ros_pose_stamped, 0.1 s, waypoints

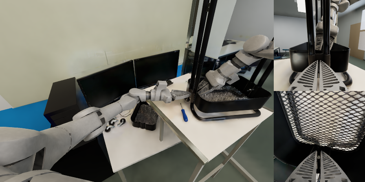R 648 -174 105, 12 52 -84, -94 -20 -26, 9. L 641 -130 105, 22 -97 -7, -98 -22 0, 3. Base. Head 13 36. Camera 46 35 548, 79 22 -58, 20 -98 -9
right_pose: {position: {x: 0.6485, y: -0.1741, z: 0.1046}, orientation: {x: -0.767, y: 0.577, z: 0.112, w: 0.257}}
right_gripper: {position: 0.0095}
left_pose: {position: {x: 0.6413, y: -0.1295, z: 0.1048}, orientation: {x: 0.571, y: -0.459, z: 0.533, w: 0.424}}
left_gripper: {position: 0.0028}
base: {forward: 0.0000, left: 0.0000, turn_left: 0.000}
head: {pan: 0.222, tilt: 0.633}

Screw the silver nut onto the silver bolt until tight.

right_pose: {position: {x: 0.6472, y: -0.1767, z: 0.0991}, orientation: {x: -0.769, y: 0.565, z: 0.084, w: 0.288}}
right_gripper: {position: 0.0107}
left_pose: {position: {x: 0.6411, y: -0.1288, z: 0.1047}, orientation: {x: 0.571, y: -0.457, z: 0.532, w: 0.427}}
left_gripper: {position: 0.0032}
base: {forward: -0.0001, left: 0.0000, turn_left: 0.001}
head: {pan: 0.224, tilt: 0.634}
